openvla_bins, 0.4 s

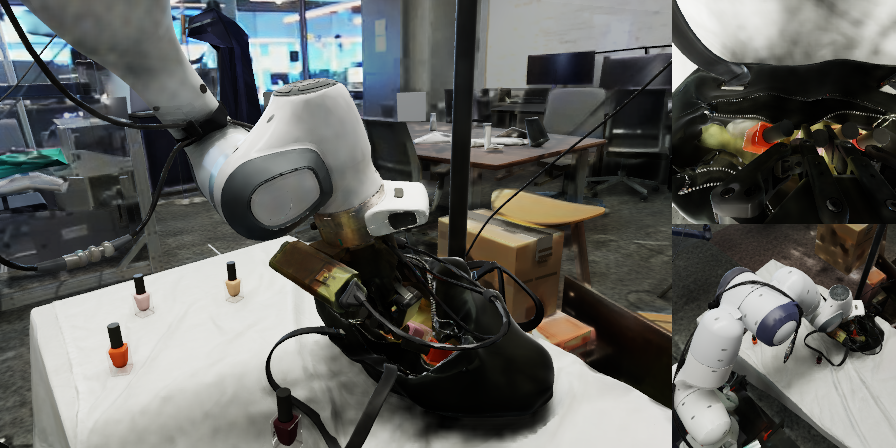R 79 141 636, 32 82 48, -57 -23 79, 17. Camera 421, -4 -95 -31

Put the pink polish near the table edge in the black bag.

128 128 128 128 128 128 1
